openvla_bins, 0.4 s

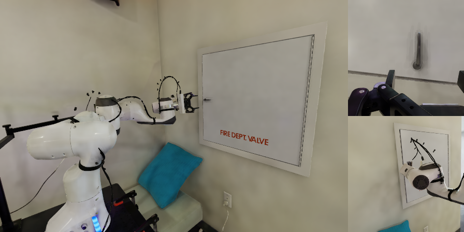R 180 -108 1309, 95 -16 26, 13 98 14, 87. Camera 526, -5 -98 -20

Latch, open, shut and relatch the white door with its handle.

116 129 125 127 128 127 250
